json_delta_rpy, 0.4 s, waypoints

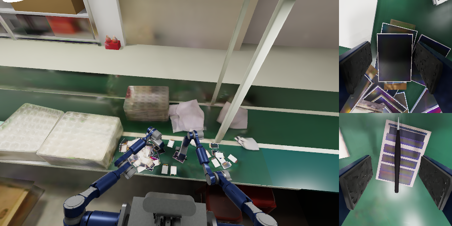R 517 -65 50, 2 12 -99, 98 -20 -1, 56. L 600 124 22, 16 -13 -98, -62 -78 1, 52. Camera -60 7 1227, 65 3 -76, 8 -100 3

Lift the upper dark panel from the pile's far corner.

{"right": {"rotation": {"roll": 0.0, "pitch": -0.1, "yaw": 0.0}}, "left": {"position": {"x": 0.5, "y": -1.5, "z": -3.2}, "rotation": {"roll": -0.2, "pitch": -0.1, "yaw": -0.2}, "grip": 0.60}}
